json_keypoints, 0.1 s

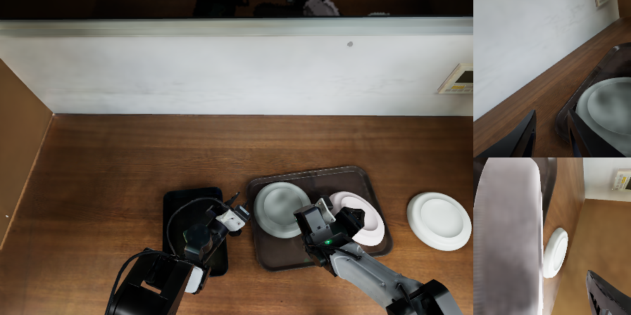R 338 -244 103, 55 -73 -41, 29 -30 91, 58. L 379 71 132, 83 -56 -8, -55 -75 -37, 29. Camera 75 59 933, 48 3 -88, 2 -100 -2
{"right": {"points": [271.8, -156.9, 152.6, 326.8, -232.5, 67.8, 349.3, -255.6, 138.9]}, "left": {"points": [280.5, 137.7, 142.5, 366.1, 52.3, 123.1, 392.9, 89.2, 141.6]}}

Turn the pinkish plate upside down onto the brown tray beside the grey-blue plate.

{"right": {"points": [266.3, -139.1, 127.2, 318.5, -205.7, 33.5, 342.7, -236.3, 101.5]}, "left": {"points": [280.5, 137.7, 142.5, 366.3, 52.6, 123.3, 392.7, 88.9, 141.5]}}
